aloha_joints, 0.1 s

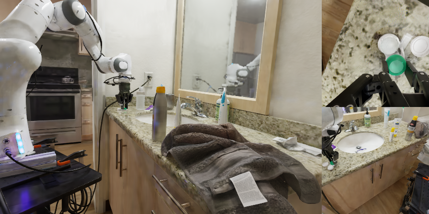R joints 23 38 -13 -93 9 130 96, 674 145 21, -1 0 -100, 100 -1 -1, 32. Camera -217 -814 224, 80 59 -15, 60 -80 4
[0.401, 0.666, -0.224, -1.620, 0.161, 2.263, 1.677, 0.36]

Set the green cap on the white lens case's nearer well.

[0.397, 0.676, -0.222, -1.603, 0.163, 2.260, 1.673, 0.00]
